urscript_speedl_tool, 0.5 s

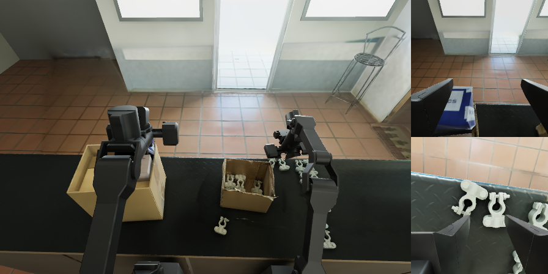R 343 733 540, -2 99 11, 99 0 13, 44. L -171 415 433, 0 38 93, 100 1 -1, 86. Camera 797, -1 74 68, 100 1 0

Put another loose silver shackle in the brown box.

speedl(in_tool([-0.004, 0.026, 0.032, -0.01, 0.00, 0.00]), a=5) # right
rq_move(124) # right
speedl(in_tool([0.000, 0.000, 0.000, 0.00, 0.00, 0.00]), a=5) # left
rq_move(0) # left
